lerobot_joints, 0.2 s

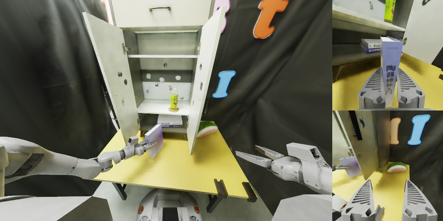R joints -124 -5 61 -150 28 -41 49, 193 -400 343, 84 22 -49, 25 -97 1, 119. L joints 11 62 125 -88 -78 -41 -8, 408 129 161, 66 -68 -32, -67 -73 16, 50. Base. Camera -116 24 765, 86 0 -50, 0 -100 0
{"right_j1.pos": -123.7, "right_j2.pos": -5.3, "right_j3.pos": 60.8, "right_j4.pos": -149.9, "right_j5.pos": 27.6, "right_j6.pos": -41.2, "right_j7.pos": 49.0, "right_grip.pos": 99, "left_j1.pos": 10.8, "left_j2.pos": 62.2, "left_j3.pos": 125.0, "left_j4.pos": -88.2, "left_j5.pos": -77.7, "left_j6.pos": -41.4, "left_j7.pos": -8.4, "left_grip.pos": 42, "forward.pos": 0.0, "left.pos": 0.0, "turn_left.pos": 0.0}

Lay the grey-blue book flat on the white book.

{"right_j1.pos": -123.7, "right_j2.pos": -5.3, "right_j3.pos": 60.8, "right_j4.pos": -149.9, "right_j5.pos": 27.6, "right_j6.pos": -41.2, "right_j7.pos": 49.0, "right_grip.pos": 99, "left_j1.pos": 13.4, "left_j2.pos": 61.2, "left_j3.pos": 123.6, "left_j4.pos": -90.1, "left_j5.pos": -84.6, "left_j6.pos": -42.7, "left_j7.pos": -9.8, "left_grip.pos": 8, "forward.pos": 0.0, "left.pos": 0.0, "turn_left.pos": 0.0}
